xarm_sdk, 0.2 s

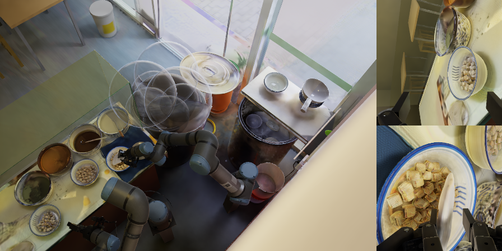R 453 396 122, 36 57 -74, 39 63 67, 33. L 111 759 257, 70 62 -35, -14 -37 -92, 88. Camera -423 294 1993, 43 -19 -88, -40 -91 0
right.set_servo_cartesian([452.8, 396.2, 122.3, 138.0, 0.4, 148.3])
right.set_gripper_position(323)
left.set_servo_cartesian([111.1, 758.5, 257.3, -111.0, -9.8, -44.4])
left.set_gripper_position(850)

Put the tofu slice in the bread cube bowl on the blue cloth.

right.set_servo_cartesian([445.2, 383.2, 122.8, 137.8, 0.4, 148.3])
right.set_gripper_position(326)
left.set_servo_cartesian([111.1, 758.6, 257.0, -110.9, -9.7, -44.4])
left.set_gripper_position(849)
